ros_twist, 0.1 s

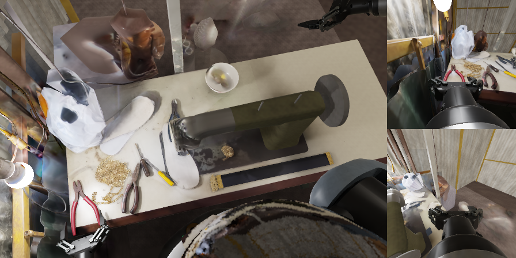R 420 -580 285, 72 37 -59, 48 -88 3, 103. L 351 250 19, 87 -23 -44, -26 -97 0, 102. Camera 106 16 927, 29 -20 -93, -57 -82 0

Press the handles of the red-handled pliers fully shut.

right_twist: {linear: {x: 0.000, y: 0.000, z: 0.000}, angular: {x: 0.00, y: 0.00, z: 0.00}}
right_gripper: {position: 0.103}
left_twist: {linear: {x: 0.005, y: -0.001, z: -0.028}, angular: {x: 0.00, y: 0.00, z: 0.00}}
left_gripper: {position: 0.103}
